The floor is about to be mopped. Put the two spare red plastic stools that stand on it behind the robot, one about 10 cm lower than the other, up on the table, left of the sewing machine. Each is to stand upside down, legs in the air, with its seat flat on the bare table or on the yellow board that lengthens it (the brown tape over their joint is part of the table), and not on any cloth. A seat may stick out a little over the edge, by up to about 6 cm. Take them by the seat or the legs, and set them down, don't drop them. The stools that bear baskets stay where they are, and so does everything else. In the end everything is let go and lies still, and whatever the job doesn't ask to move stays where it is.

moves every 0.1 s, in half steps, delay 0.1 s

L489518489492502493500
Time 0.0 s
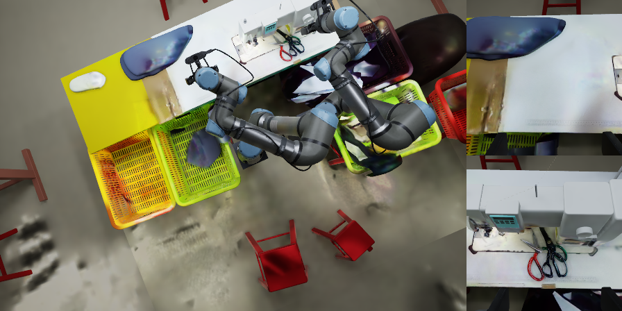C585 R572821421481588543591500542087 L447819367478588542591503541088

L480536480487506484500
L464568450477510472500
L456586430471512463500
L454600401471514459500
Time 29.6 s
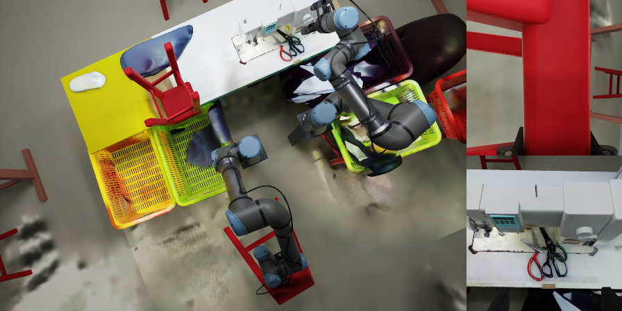C585 R572821421481588543591500542087 L551926109549567444536426443052

L480436507532476523490
L475436514530472522490
L469436518527468523490
L461436530527462525490
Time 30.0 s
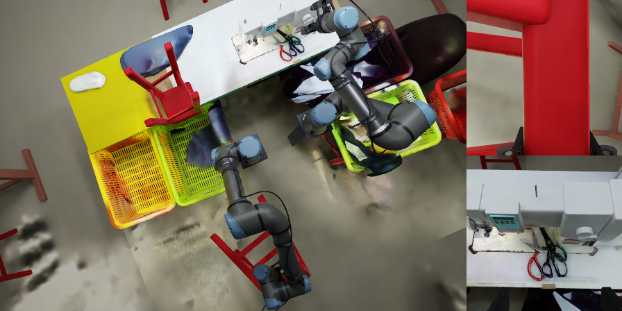C585 R572821421481588543591500542087 L548914110545582466555444438052

L454436536526458527490
L442440546523452528490
L434444550521448529490
L422454554516446530490
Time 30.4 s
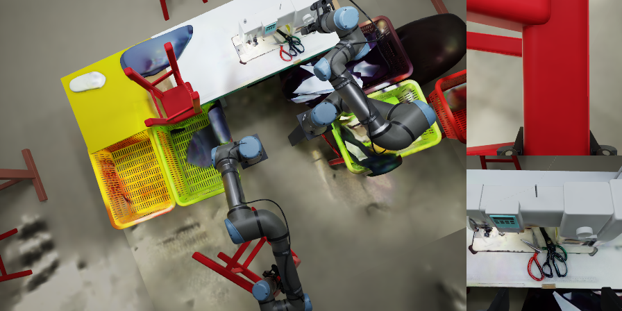C585 R572821421481588543591500542087 L539902116537593490578464449052

L420458553513444528490
L410464551511444528490
L407464548509442527490
L390468548506444528490
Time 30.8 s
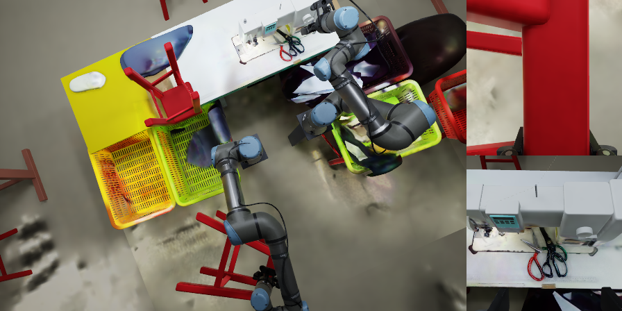C585 R572821421481588543591500542087 L524894125520598507596482478052

L382466547504442529490
L365460551501448532490
L357458550500452534490
L348460556496466533490
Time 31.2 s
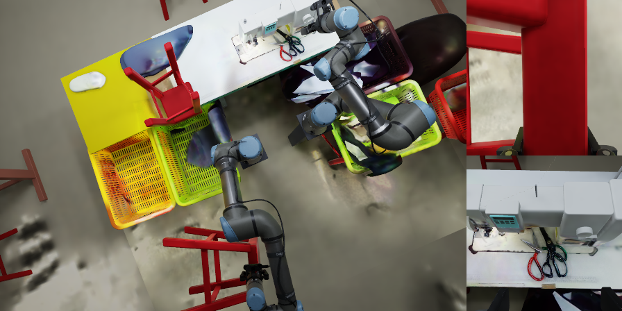C585 R572821421481588543591500542087 L502888133498599511599501512052

L350464556494472532490
L351468565493484529490
L353472566493488529490
L354478573493498529490
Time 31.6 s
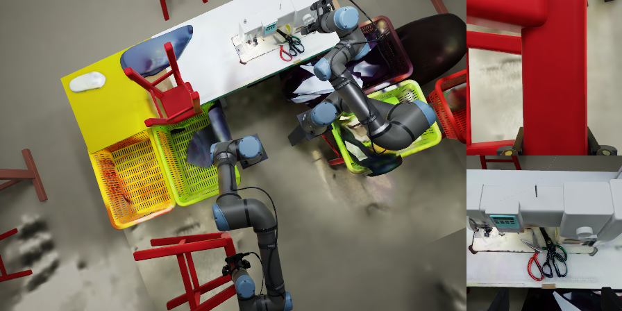C585 R572821421481588543591500542087 L476882143478597505594520527052

L357482578493500529490
L358488585494506528490
L360490586494508526490
L363494591496512526490
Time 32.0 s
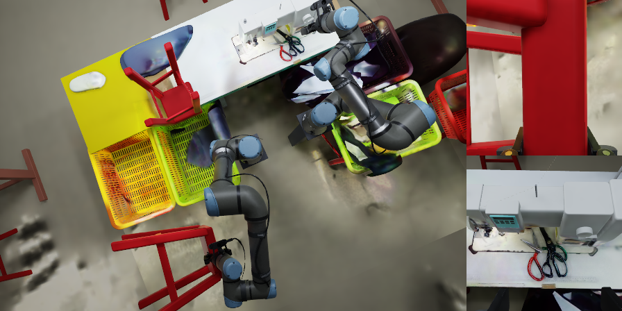C585 R572821421481588543591500542087 L450879157461592501589537525052

L364496592496514526490
L367500597496518526490
L369502598496518526490
L369502602498520527490
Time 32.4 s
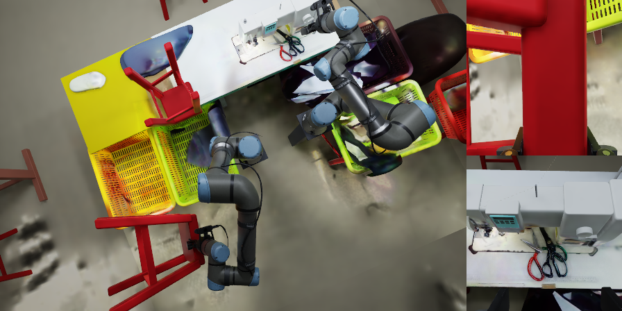C585 R572821421481588543591500542087 L426879173447585502584552515052

L369504602498520527490
L371506603497520529490
L375506604499520530490
L376506607501520530490
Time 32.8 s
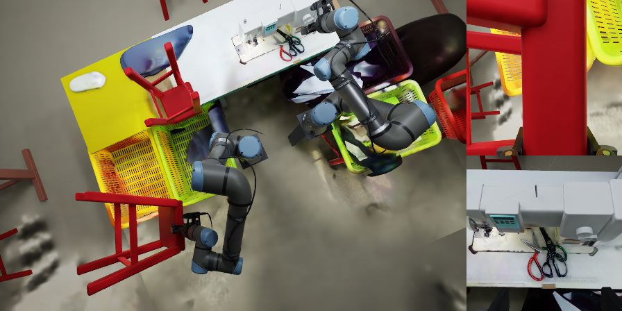C585 R572821421481588543591500542087 L403881191434575508575566504052

L377506609503522531490
L378508612503522531490
L380506613505524532490
L382506613507526533490
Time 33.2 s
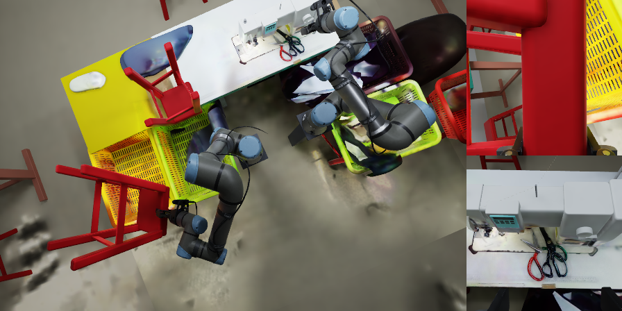C585 R572821421481588543591500542087 L381882210423561517562579494052

L383508616508526535490
L386508619510528536490
L388508620511528534490
L392510621513532533490
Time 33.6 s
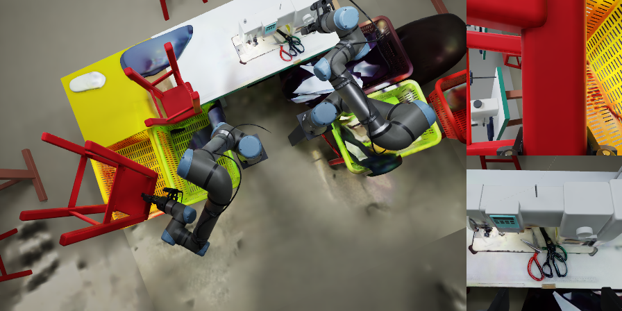C585 R572821421481588543591500542087 L360883230416543533542590489052

L393512622515532534490
L397514625518538532490
L400514627518540531490
L406518629518544526490
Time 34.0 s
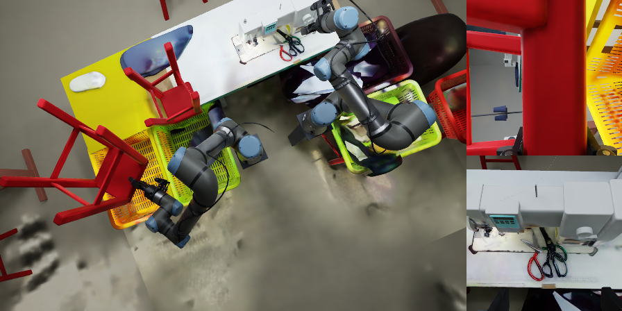C585 R572821421481588543591500542087 L341886252418522553520597490052

L411522633519546524490
L414526634516552519490
L418526636516554515490
L423534635512558509490
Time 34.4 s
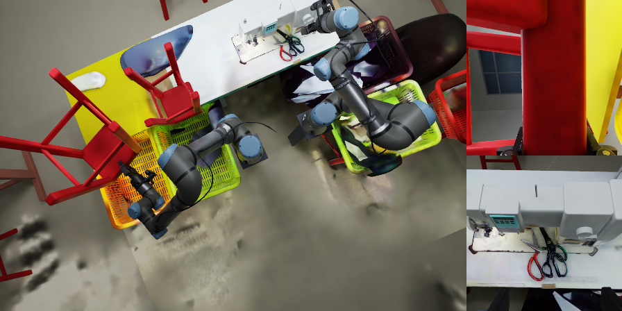C585 R572821421481588543591500542087 L324889276436505576503600496052

L429542636509558504490
L443560615503552499490
L455576594499542497490
L478576552500522496490
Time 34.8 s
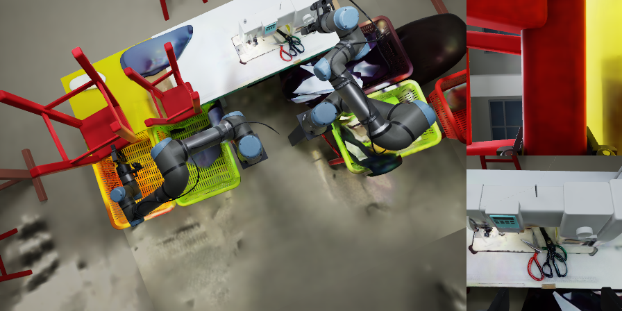C585 R572821421481588543591500542087 L312897298464500593499600500052

L489566528501512498490
L499538508
L500518504
L501502503
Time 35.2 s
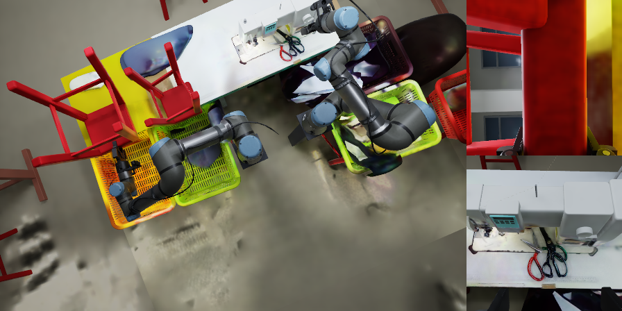C585 R572821421481588543591500542087 L309907303472500596499600500052

L502502501
hold
hold
hold
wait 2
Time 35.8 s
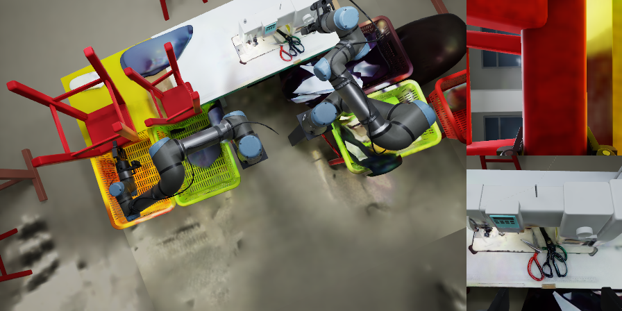C585 R572821421481588543591500542087 L309908303472500596500600500052

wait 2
L501516496500498500490
L502530494500494500490
L500536494
L500526496
L499520497
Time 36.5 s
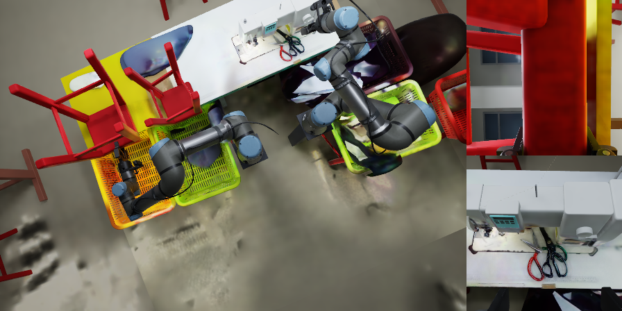C585 R572821421481588543591500542087 L310912303470500595500600500052

L499518497
L499514497
L499506497
hold
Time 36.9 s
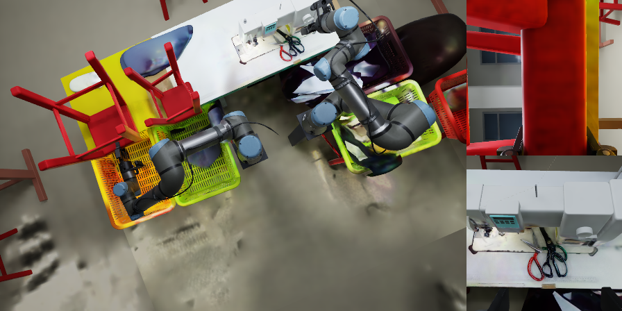C585 R572821421481588543591500542087 L310915303470500595500600500052

hold
hold
L499502497500500500536
L499502497500500500536
L499500497500500500536
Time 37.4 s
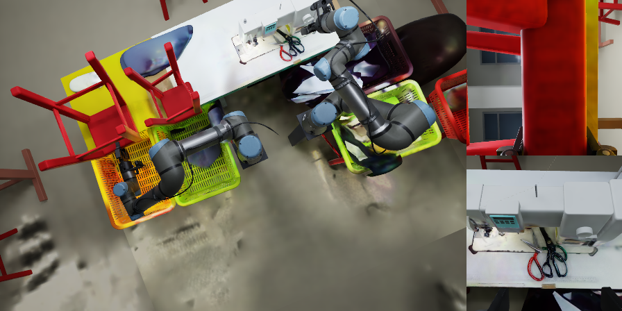C585 R572821421481588543591500542087 L310915303470500595500600500057

L500500500500500500527
L506498479500500500514
L513498456
L525490418
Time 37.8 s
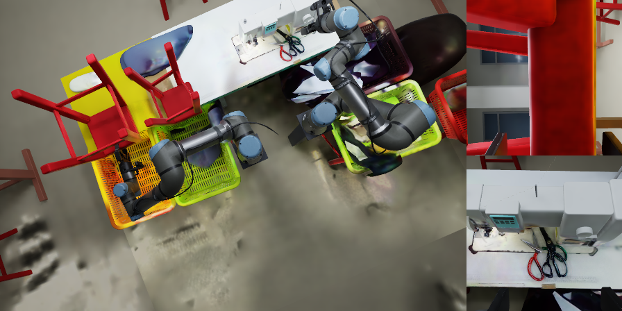C585 R572821421481588543591500542087 L310915300470500595500600500088

L530484398
L536462389
L533446397
L525436424
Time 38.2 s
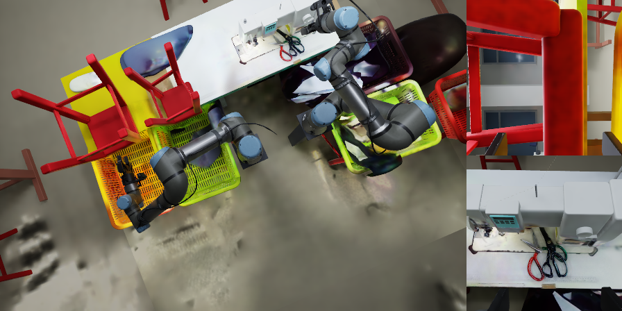C585 R572821421481588543591500542087 L316912283470500595500600500088

L519442445
L509464476
L504482489
hold
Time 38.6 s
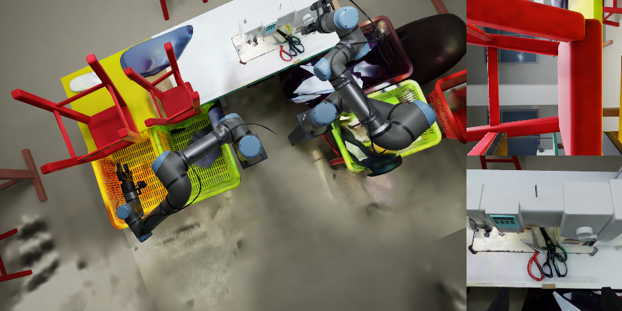C585 R572821421481588543591500542087 L319903274469500595500600500088

hold
hold
hold
hold
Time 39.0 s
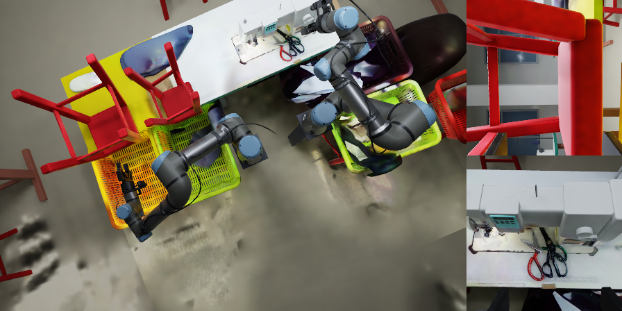C585 R572821421481588543591500542087 L319903274470500595500600500088

hold
hold
hold
hold
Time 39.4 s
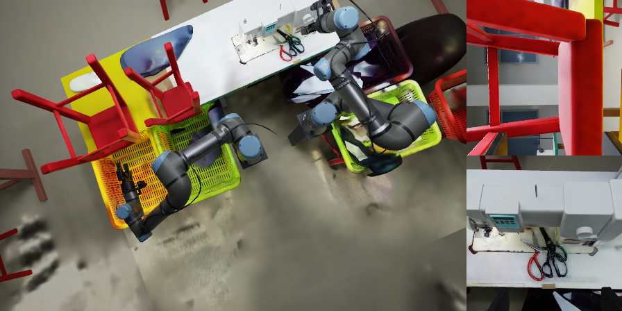C585 R572821421481588543591500542087 L319903274470500595500600500088

hold
hold
hold
hold
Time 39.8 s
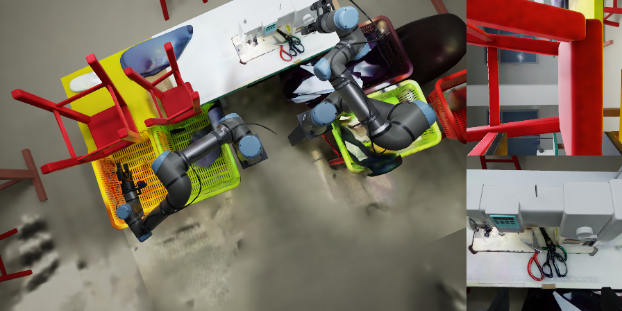C585 R572821421481588543591500542087 L319903274470500595500600500088

done
